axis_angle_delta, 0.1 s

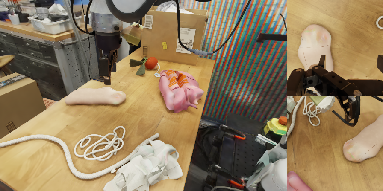R 638 146 164, 4 -2 -100, -44 90 -4, 84. Camera 291 539 447, 39 -72 -57, -87 -50 4

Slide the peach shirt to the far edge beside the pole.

position: -0.9 0.6 -0.2; rotation: 0.43 0.88 -0.19 3.1; gripper: 8.4
